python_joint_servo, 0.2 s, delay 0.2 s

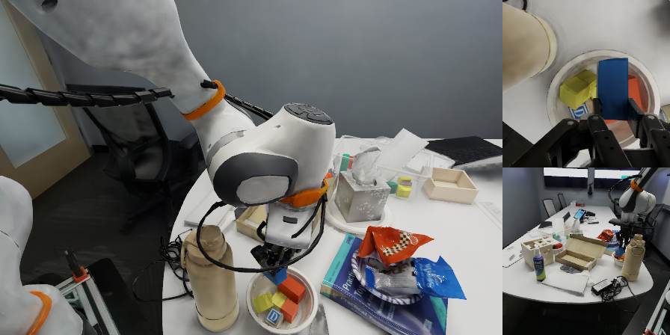R joints -18 -4 -4 -153 6 146 73, 375 -133 132, -3 9 -100, 98 -18 -5, 29. Camera 113 -340 587, 58 62 -53, 72 -70 -3
arm.servo_j([-0.306, -0.072, -0.066, -2.676, 0.113, 2.541, 1.280])
arm.gripper.move(0.029)

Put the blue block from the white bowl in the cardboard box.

arm.servo_j([-0.308, -0.078, -0.064, -2.668, 0.077, 2.506, 1.322])
arm.gripper.move(0.000)
